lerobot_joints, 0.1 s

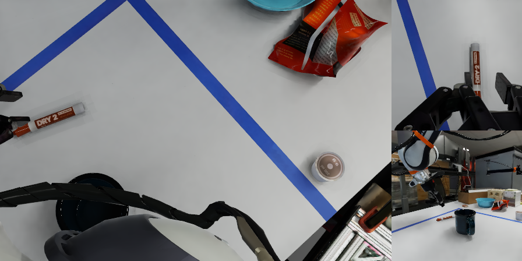R joints 24 30 -17 -105 -19 116 -43, 567 -11 103, -25 -45 -86, -87 48 0, 36. Camera 240 -27 887, 13 -16 -98, -76 -65 0
{"j1.pos": 24.2, "j2.pos": 30.0, "j3.pos": -17.4, "j4.pos": -105.3, "j5.pos": -18.7, "j6.pos": 115.7, "j7.pos": -42.9, "grip.pos": 40}

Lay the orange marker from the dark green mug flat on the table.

{"done": true}
